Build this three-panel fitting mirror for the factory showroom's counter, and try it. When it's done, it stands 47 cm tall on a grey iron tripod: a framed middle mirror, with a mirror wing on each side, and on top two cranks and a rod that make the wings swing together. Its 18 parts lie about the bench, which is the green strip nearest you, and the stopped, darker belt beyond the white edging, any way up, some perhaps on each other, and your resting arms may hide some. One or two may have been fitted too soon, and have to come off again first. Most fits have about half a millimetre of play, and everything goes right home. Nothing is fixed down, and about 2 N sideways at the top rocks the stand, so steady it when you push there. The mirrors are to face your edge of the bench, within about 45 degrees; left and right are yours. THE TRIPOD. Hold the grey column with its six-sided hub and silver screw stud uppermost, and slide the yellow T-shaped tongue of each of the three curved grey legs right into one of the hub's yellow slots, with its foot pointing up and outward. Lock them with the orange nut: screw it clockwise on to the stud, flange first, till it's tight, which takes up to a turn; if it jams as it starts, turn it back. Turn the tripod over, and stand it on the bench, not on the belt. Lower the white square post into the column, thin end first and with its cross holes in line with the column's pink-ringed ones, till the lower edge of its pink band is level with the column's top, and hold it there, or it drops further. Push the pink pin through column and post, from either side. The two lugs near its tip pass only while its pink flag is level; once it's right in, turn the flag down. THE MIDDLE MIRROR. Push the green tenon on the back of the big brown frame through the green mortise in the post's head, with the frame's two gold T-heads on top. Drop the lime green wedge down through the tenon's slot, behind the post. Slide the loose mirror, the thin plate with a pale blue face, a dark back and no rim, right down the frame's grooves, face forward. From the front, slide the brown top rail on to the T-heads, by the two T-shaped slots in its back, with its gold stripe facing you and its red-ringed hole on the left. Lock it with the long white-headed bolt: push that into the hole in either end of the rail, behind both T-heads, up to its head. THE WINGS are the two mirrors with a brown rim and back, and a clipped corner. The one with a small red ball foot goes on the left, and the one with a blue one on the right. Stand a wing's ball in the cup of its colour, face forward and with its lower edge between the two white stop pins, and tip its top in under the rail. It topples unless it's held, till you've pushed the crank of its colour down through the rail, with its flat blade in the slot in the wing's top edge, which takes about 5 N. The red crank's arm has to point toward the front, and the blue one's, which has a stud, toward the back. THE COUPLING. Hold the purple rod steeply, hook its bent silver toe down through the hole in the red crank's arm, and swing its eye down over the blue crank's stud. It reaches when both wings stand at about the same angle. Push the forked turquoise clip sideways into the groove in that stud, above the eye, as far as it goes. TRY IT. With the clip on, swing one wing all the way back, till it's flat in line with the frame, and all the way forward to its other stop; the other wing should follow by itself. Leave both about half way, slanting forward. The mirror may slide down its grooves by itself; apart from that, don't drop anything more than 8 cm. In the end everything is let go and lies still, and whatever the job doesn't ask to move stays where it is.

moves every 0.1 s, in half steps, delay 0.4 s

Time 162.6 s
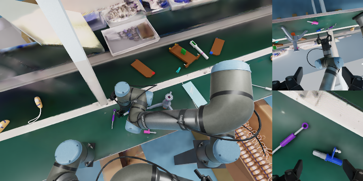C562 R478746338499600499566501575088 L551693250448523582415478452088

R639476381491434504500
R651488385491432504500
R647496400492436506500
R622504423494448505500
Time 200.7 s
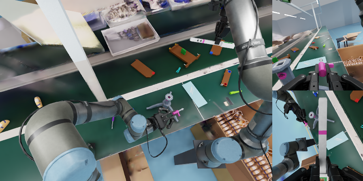C562 R594651395489584447515554583017 L555720329587515547542524413018

R406560422460508435490
R408552418464504427490
R417546417469500424490
R422538416474498420490
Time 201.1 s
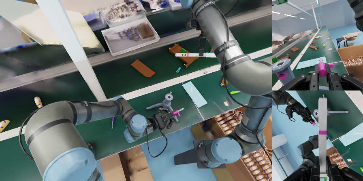C562 R577663384507567426540566564017 L555720329587515547542524413018

R429532420481494423490
R436524423485490425490
R444518430488486429490
R451512437492486434490
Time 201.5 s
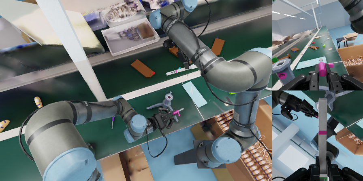C562 R561671369532542415569552551017 L555720329587515547542524413018

R458510446496486444490
R467506458499488454490
R475504469500490466490
R486502481499494478490
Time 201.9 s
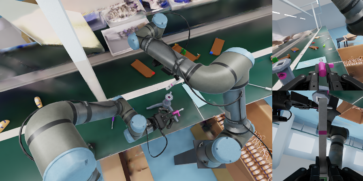C562 R551675356551516416582521554017 L555720329587515547542524413018

R494502492500496490490
hold
hold
hold
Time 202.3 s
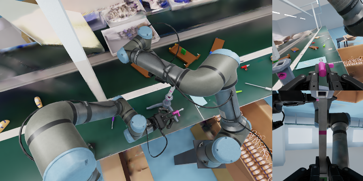C562 R546675350559502419581502559017 L555720329587515547542524413018

hold
R499500498
R498498497
R499504498
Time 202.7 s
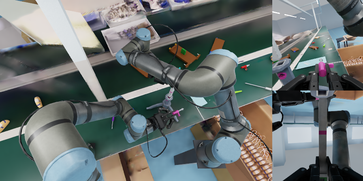C562 R545676349560502420580501560017 L555720329587515547542524413018

R499508498
R500514500
R500514500
R500516500
R500514500
R500522500
R500526500
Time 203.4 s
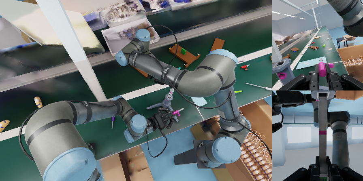C562 R545677349560502420580501560017 L555720329587515547542524413018

R500530500
R500526500
R500524500
R500522500
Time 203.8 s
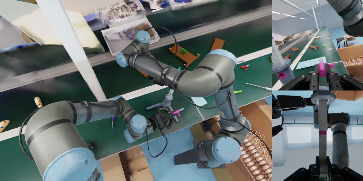C562 R545681349560502420580501560017 L555720329587515547542524413018

R500518500
R500516500
R500516500
R500516500
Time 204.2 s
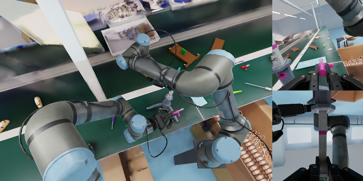C562 R545685349560502420580501560017 L555720329587515547542524413018

R500514500
R500514500
R500512500
R500512500
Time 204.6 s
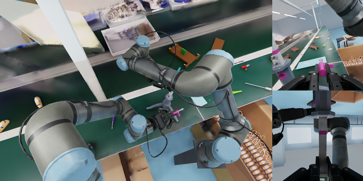C562 R545688349560502420580501560017 L555720329587515547542524413018

R500510500
R500512500
R500510500
R500510500
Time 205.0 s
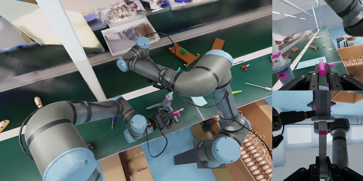C562 R545689349560502420580501560017 L555720329587515547542524413018

R500508500
R500508500
R500508500
R502508499
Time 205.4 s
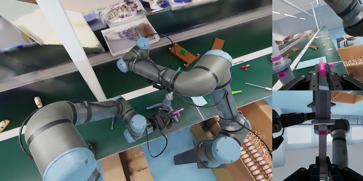C562 R545691349560502420580501560017 L555720329587515547542524413018

R502508499
R500508500
R500508500
R500508500
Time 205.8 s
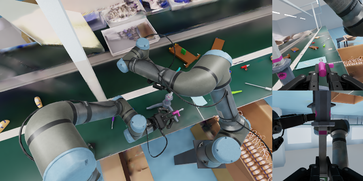C562 R545692349560502420580501560017 L555720329587515547542524413018

R500508500
R500506500
R500506500
hold
